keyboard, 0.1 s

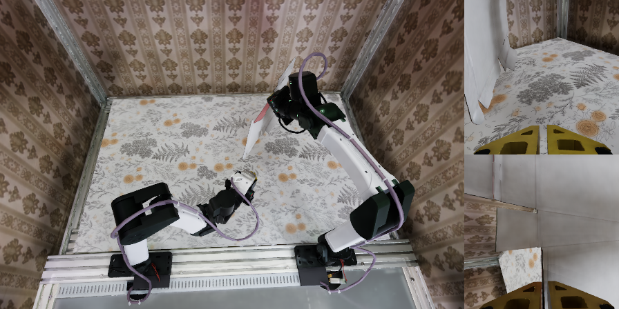R 137 624 578, -35 58 74, 56 76 -33, 1. L 77 790 397, 57 11 81, 82 1 -58, 0. Camera 935, 1 86 52, 100 -1 0

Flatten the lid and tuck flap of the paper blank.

R> x1 L> d7 f1 w10
